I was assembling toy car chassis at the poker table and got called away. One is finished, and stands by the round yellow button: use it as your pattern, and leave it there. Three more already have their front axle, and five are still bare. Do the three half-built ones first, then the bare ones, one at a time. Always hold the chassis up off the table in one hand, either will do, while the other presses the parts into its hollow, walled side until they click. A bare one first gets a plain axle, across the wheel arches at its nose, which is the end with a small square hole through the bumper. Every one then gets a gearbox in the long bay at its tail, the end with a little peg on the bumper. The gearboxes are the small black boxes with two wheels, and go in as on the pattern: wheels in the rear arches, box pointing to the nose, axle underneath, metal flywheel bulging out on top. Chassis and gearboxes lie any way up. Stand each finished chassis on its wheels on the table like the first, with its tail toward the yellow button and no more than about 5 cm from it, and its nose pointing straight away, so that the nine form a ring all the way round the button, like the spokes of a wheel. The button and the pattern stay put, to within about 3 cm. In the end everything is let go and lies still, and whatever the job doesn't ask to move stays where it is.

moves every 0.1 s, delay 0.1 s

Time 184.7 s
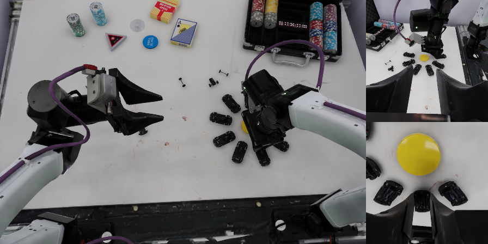C568 R552700313496599512596500528028 L489641315599495514514499401039

hold
R499500501500499500514 L497503502496497501521
R499500501500499500510 L494506504493494502521
R499500501500499500510 L484516511482483505515
L475524517474474508500
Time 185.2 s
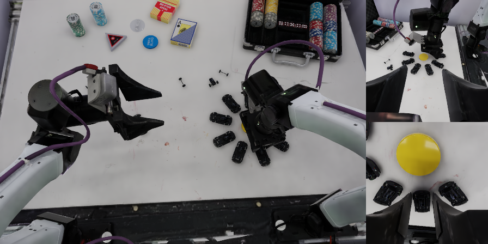C568 R552700313497599512596500528038 L488642316599497517516494402060

R497489505505499503500 L465534525464463512500
R495480509509500505500 L459545530457456515500
R495472510509500505500 L454553533452452517500
R495467511507501504500 L451551534450450517500
R491467527504509502522 L448548532451449517500
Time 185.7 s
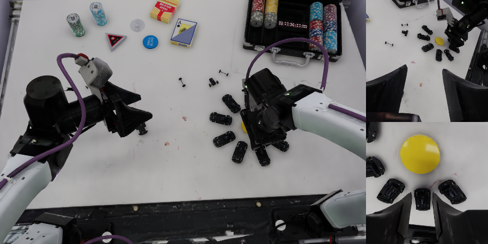C568 R552696314494598516596501528038 L476655325579527555561459432060

R485465547502516501522 L447549531450448517500
R479472571501527501516 L445551528449448518500
R479483582499534500500 L444550525450447518500
R481494585498539499500 L444547522451448518500
R482499585498541499500 L444545518452448518500
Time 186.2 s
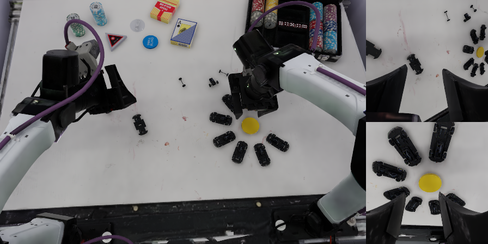C568 R542688340498598518600502502060 L460674338534575556589454507060

R483501579498540499500 L447543514455450518500
R485503574499538499500 L450540510457453517500
R491508558498532499500 L457535503464461515500
R495512543497526499500 L463530499469467513500
R501511523497517498500 L474520492479478510500
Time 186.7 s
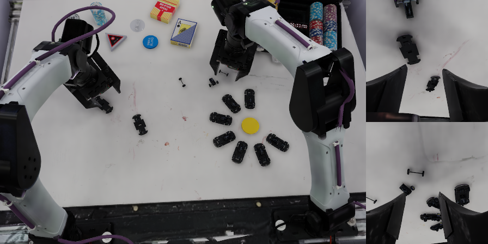C568 R531694369504598517593502464060 L445693346500598520574487566060

R505508512498511498500 L483511491487486507500
R507506506499507498500 L490506492493492505500
R506505507501505499500 L493505497496496504500
R505505510502504500500 L494507499497497504500
R504507511502503500500 L494508500497498504500
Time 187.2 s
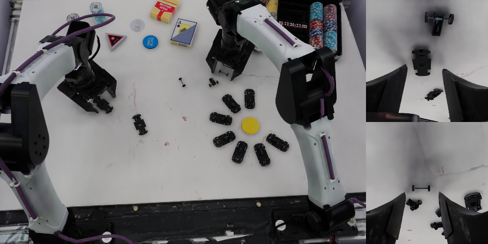C568 R531699370508599512590498457060 L442699345495600509566497575060

R504505511503503500500 L494503501499499503500
R504502511503503500500 L494500502500499503500
R504499511504502500500 L495499502500499503500
R504499511504502500500 L495499502500499503500
R504499511504502500500 L495499502500499503500
R504498511504502500500 L495499502500499503500
R504499511504502500500 L495499502500499503500
R504499511503502500500 L495499502500499503500
R500500502503502500500 L494493504502499503500
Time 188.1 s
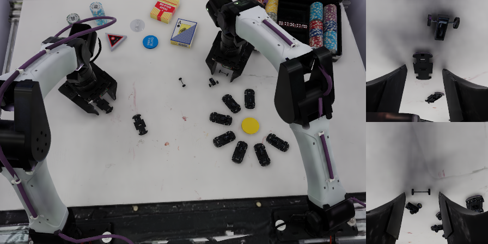C568 R531700371508599513590498456060 L442700344495600507566498575060

R496501490502502500500 L494486506504499503500
R497496485 L494487506504499503500
R500491485 L494487506504499503500
R502479490500500500500 L494487506504499503500
R505467494 L494487506504499503500
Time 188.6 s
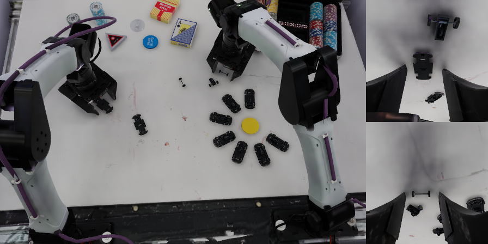C568 R532700371508598516588501453060 L442700344495600507566498575060

R504473501501499501500 L494487506504499503500
R503479509 L495487505504499502500
R500488510503499502500 L496488505503499501500
R501496506 L498491503
R501502500 L499499500499500500500
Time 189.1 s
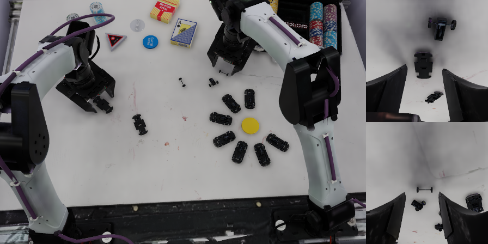C568 R532695374507598519588503452060 L440697346492599511565496576060

R500502499498497500500 L500506495495500500500
R499501499499497500500 L501510494495501500500
R499498499 L501513494495501500500
R499496499 L501514493494501500500
R499496499 L501514492494501500500
